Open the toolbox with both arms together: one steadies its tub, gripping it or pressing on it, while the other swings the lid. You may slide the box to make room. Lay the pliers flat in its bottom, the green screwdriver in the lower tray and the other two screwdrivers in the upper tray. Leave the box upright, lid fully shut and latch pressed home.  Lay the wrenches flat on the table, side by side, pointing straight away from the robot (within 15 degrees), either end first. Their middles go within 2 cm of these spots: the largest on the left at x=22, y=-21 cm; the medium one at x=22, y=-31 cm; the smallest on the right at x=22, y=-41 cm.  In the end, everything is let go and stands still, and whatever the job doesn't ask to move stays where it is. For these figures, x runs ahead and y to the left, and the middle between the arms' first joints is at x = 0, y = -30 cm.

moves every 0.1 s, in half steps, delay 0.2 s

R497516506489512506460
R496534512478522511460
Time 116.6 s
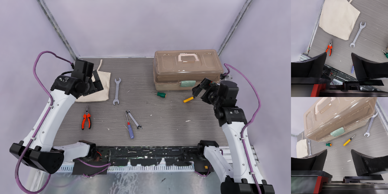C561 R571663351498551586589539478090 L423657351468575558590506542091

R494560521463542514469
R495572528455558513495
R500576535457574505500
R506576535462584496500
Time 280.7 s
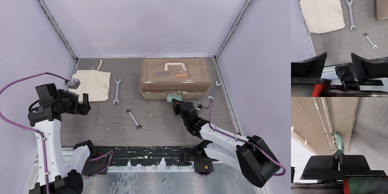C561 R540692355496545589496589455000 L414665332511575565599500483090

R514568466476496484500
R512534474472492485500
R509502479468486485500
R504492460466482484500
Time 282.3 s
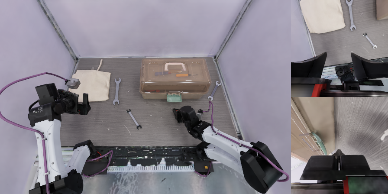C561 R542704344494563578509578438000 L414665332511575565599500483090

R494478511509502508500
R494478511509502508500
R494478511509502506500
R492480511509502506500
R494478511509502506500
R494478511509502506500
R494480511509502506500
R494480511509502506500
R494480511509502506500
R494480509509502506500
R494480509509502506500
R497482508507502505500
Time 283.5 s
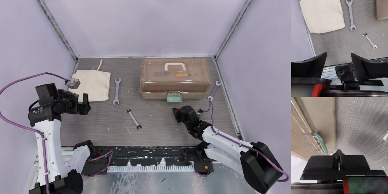C561 R542704345493561579508579439000 L414665332511575565599500483090

R497484508507502505500
R497486508505502505500
R497486506505502505500
R497486506505502505500
R497486506505502505500
R497486506505502505500
R487466530511502508500
R479446555516502513500
R478444569516502511500
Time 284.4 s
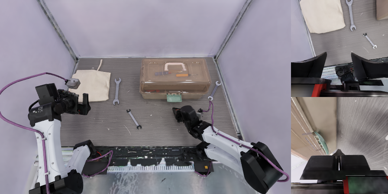C561 R541703345493561579507580440000 L414665332511575565599500483090

R479440580516500511500
R485434564515498509500
R490426549513496506500
R491418531512494504500
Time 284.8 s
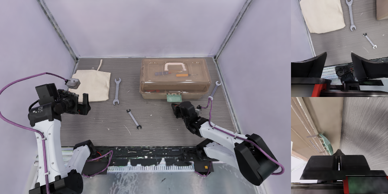C561 R540700352493559581504581441000 L414665332511575565599500483090

R491400531513496506500
R492386535517500507500
R493382541519500507500
R497418540510500504500
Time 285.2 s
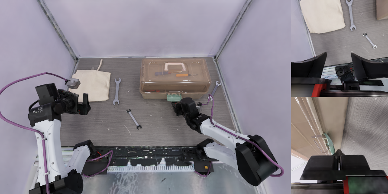C561 R540696354491560579506580440000 L414665332511575565599500483090

R502460535498500498500
R500476535498498498500
R496476538502498498500
R496472540506498499500
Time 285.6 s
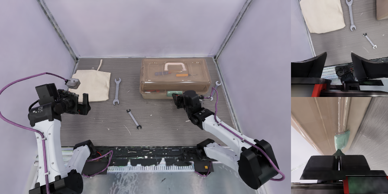C561 R539684360491555583502583445000 L414665332511575565599500483090

R498466548510500502500
R500460547512502502500
R503458541514504502500
R504454537516504503500
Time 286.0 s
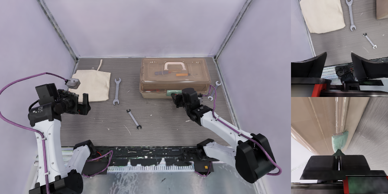C561 R538687361489559580506580441000 L414665332511575565599500483090

R504452535516506503500
R504452535517506505500
R504452535517506505500
R504452535517506505500
R504452535517506505500
R504452535517506505500
R504452535515506505500
R504454535516506503500
R505454533518506503500
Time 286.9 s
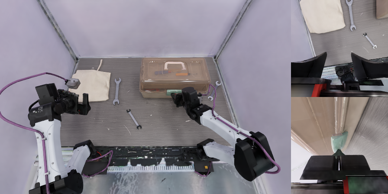C561 R538687362489560579506580440000 L414665332511575565599500483090

R505454531517506505500
R505454531517506505500
R505454531517506505500
R504456503515506505500
R502456476515506505500
R498460449516504501500
R496478422511502498500
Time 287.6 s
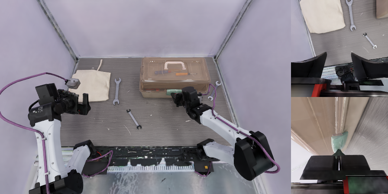C561 R538686362489559580506581441000 L414665332511575565599500483090

R475520417497486479500
R463550429486474463500
R444564444485460445500
R435566453487448433500
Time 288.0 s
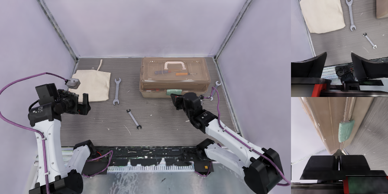C561 R534677354485550586507587451000 L414665332511575565599500483090

R424548459494440428500
R418532466497434429500
R418528466501432429500
R421532465503430430500
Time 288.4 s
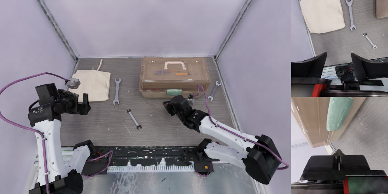C561 R523687347479560577543576452000 L414665332511575565599500483090

R423536463505426430540
R423536463505426430540
R423534463507424430535
R421534461509422433500
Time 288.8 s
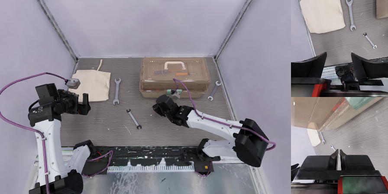C561 R508691343473567569577559474023 L414665332511575565599500483090

R426534459511420433500
R428536460511420435500
R431534460510422437500
R435532461510424441500
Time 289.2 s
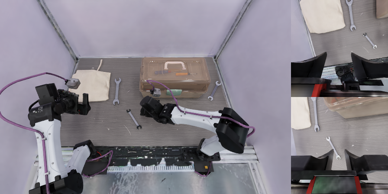C561 R493696338469572562594534508042 L414665332511575565599500483090

R449526463508434449500
R463522466505442456500
R484516471501460470500
R498510477499474480500
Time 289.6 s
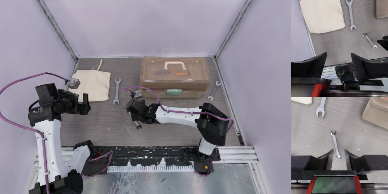C561 R482700335468576556591509540042 L414665332511575565599500483090

R505506481496486485500
R505504483496490489500
R503504482495492491500
R501504482495492493500
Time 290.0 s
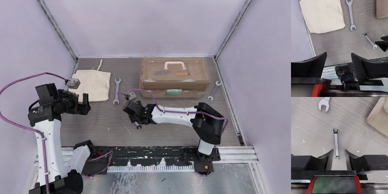C561 R480701334468578554587501550042 L414665332511575565599500483090

R501504482495494493500
R501504484495494493500
R501504484497494495500
R499504484497494495500
R499504484497494495500
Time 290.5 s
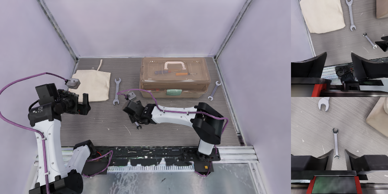C561 R481701334468578554586501550042 L414665332511575565599500483090

R499504484497494495500
R499504484497494495500
R499504484497494495500
R501504484497494495500
R502502488497496495500
R503502494
hold
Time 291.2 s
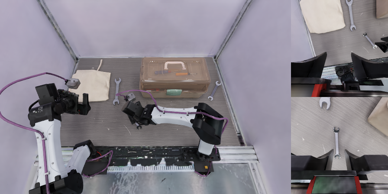C561 R480702333468579553585500552042 L414665332511575565599500483090

hold
hold
R481518507500498502500
R461538514501498504500
R459550518
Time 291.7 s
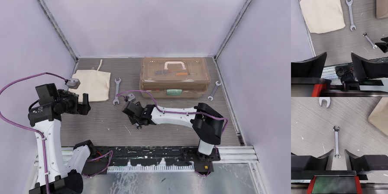C561 R481702332469580552585499552042 L414665332511575565599500483090

R463548518501500506500
R470528521503500509500
R473514526504502513500
R481514531504504511500
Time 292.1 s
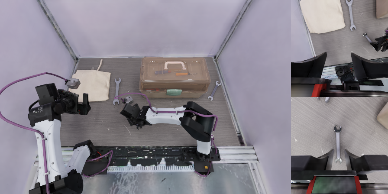C561 R478711333471581550585498553042 L414665332511575565599500483090

R487522530503504509500
R502536525501504504500
R516544517500504500500
R516538511
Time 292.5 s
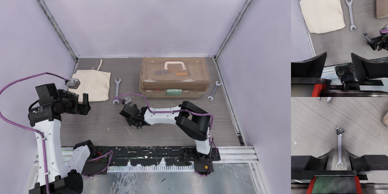C561 R475715334469581550584499554042 L414665332511575565599500483090

R521538506
R526538502497504495460
R528538501495504493460
R526538500495504493472
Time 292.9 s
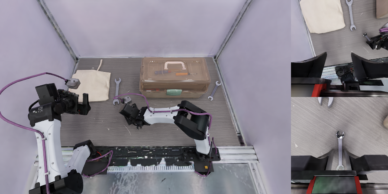C561 R474715336467579552584500554035 L414665332511575565599500483090

R525540496493504495489
R525540496493504495489
R525540496493504495489
R525540496493504495490
R525540496493504495490
R527540494493504493490
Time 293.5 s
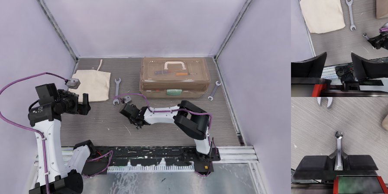C561 R474715337467578553584500554012 L414665332511575565599500483090

R528538492493502491490
R530540491491502490490
R530540493491502490490
R530540491491502490490
R530540491491502490490
R536494480497504493490
R540450468501506496490
R578438466499518496490
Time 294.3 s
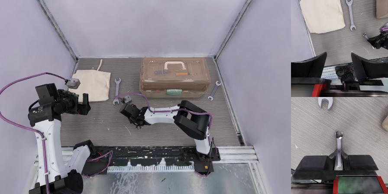C561 R473715337465577553584501554012 L414665332511575565599500483090

R614424474499530494490
R643428493502546498490
R662436514506560501490
R674454524508568501490
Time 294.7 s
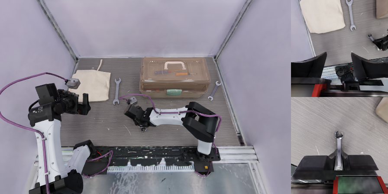C561 R485712332472581551588500548012 L414665332511575565599500483090

R684466528508572499490
R666470523511566498490
R649470520511558498490
R603490527510542500490
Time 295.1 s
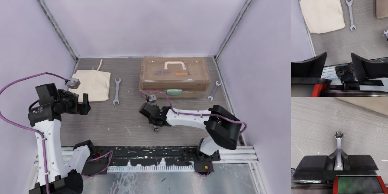C561 R510709333489582556598499521012 L414665332511575565599500483090

R568514531510528500490
R530518529510514500490
R502512527512506504490
R485500530513502506490
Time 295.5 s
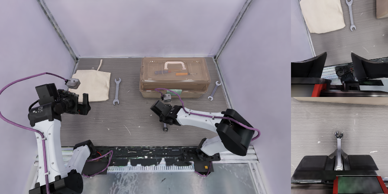C561 R526712335502583556600497501012 L414665332511575565599500483090

R483498530513500506490
R488500526512500504490
R492504525510498502490
R497502518506500501490
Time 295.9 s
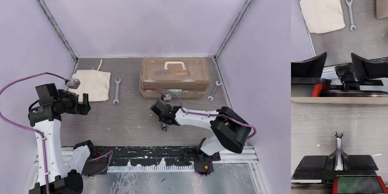C561 R524714337501582558600499500012 L414665332511575565599500483090

R502500511
R507498505
R508496501
R508496501
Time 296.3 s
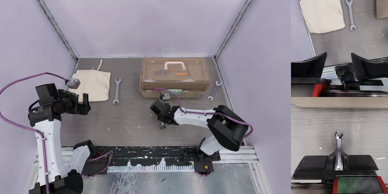C561 R523715339499580560600501501012 L414665332511575565599500483090

R508496501
R508496501
R508496501
R508496501
R506496501
R506496501
R506496501
R506496501
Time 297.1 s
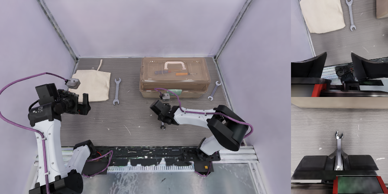C561 R523715340499580560600500501012 L414665332511575565599500483090

R506496499
R504496499502500498515
R504496499502500498515
R504496499502500498513
R504496499
R504496499
R504498499
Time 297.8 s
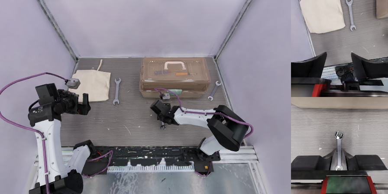C561 R523715340499580560600500501026 L414665332511575565599500483090

R504496501
R504468487
R504440474
R514406476
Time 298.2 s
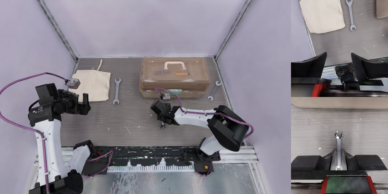C561 R524715339499580560600500501026 L414665332511575565599500483090

R519382485502502502500
R545366520500504502500
R574362541496506501500
R601366553492504501500
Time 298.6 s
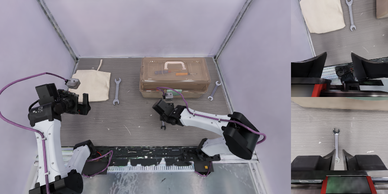C561 R527704336500580560600499502026 L414665332511575565599500483090

R605368550492496499500
R598370546494488499500
R594370546496482499500
R604382547498484502500
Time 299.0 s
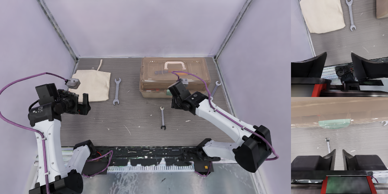C561 R544684346505581559600500492026 L414665332511575565599500483090

R612392549500486502500
R624422549500490502518
R630446550498494502518
R636472551496498501513
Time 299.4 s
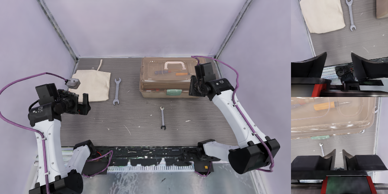C561 R565666354507580559599499489028 L414665332511575565599500483090

R637480555497500504500
R638486561501502504500
R641488568505506505500
R627520578510514504500
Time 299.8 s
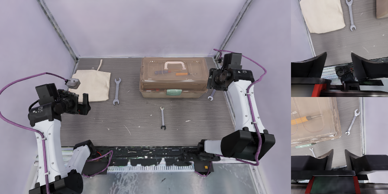C561 R591664359513584553598498480043 L414665332511575565599500483090

R611550589512520502500
R573590599514526498500
R549616607519534497500
R530632604521540495500
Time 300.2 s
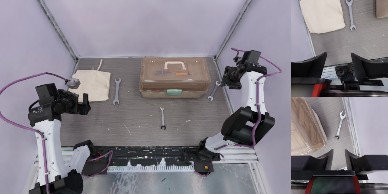C561 R612672366518586548595498468043 L414665332511575565599500483090

R523628607523544494500
R521594605528538490500
R522566599530534491500
R520524578530524491500
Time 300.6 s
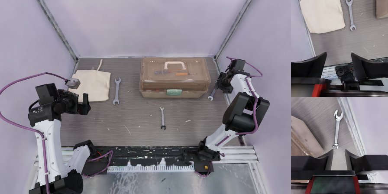C561 R615696374525587542588497453043 L414665332511575565599500483090

R514496561526516492500
R508484548521508495500
R503484541517504497500
R500486536514502498500
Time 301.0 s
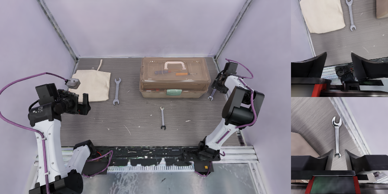C561 R618704380533584544583497444043 L414665332511575565599500483090

R498488534512502498500
R499488532512502498500
R497490532512502498500
R497490532512502498500
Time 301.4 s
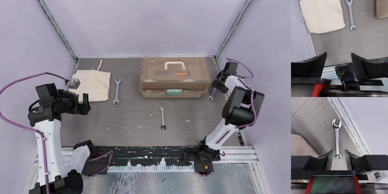C561 R618703381534583545582497443043 L414665332511575565599500483090

R497490530512502500500
R495490530510502500500
R495490530510500500500
R495490530510500500500
R495490530510500500500
R495490530510500500500
R495490528510500500500
R495490530510500500500
R497492528510500500500
R498492526508500499500
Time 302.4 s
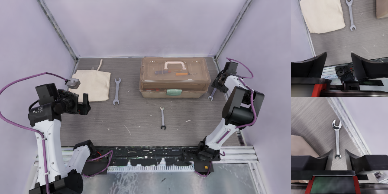C561 R618703381534582546582498443043 L414665332511575565599500483090

R498492524508500499500
R498492524508500499500
R498492524508500499500
R498492524508500499500
R498492524508500499500
R498492524508500499500
R498492522508500499500
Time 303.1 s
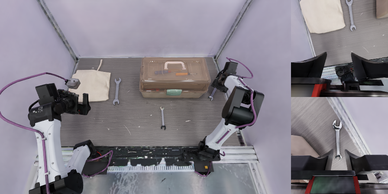C561 R618703382534582546582498443043 L414665332511575565599500483090

R501494518506500499500
R502492512
R502492511
R503492509
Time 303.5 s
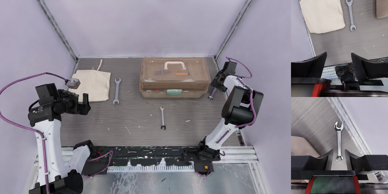C561 R618703383534581548582499443043 L414665332511575565599500483090

R502514523506500501500
R504536539510498502500
R503548543510498502500
R502546539508496503500
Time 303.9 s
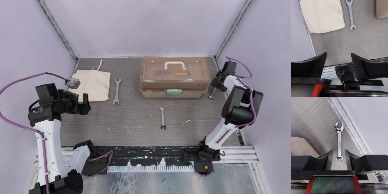C561 R618704384535580549582500443043 L414665332511575565599500483090

R503530533508496503500
R503518529510496502500
R508516526510496502500
R510516524508496501500
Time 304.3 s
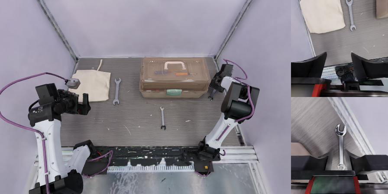C561 R619712388534580549582500443043 L414665332511575565599500483090

R508522513
R503530505
R502522502
R499524496
